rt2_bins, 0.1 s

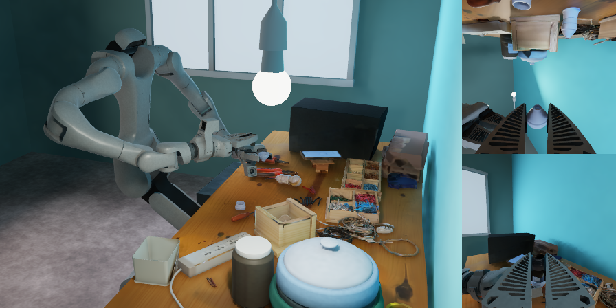R 501 -43 291, 53 85 0, 85 -53 0, 25. L 535 4 201, 60 -76 23, 79 62 -3, 41. Camera 1074 -1590 828, -36 87 -34, 92 39 0

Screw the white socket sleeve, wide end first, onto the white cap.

0 128 128 128 128 128 128 210 128 128 127 127 129 127 200
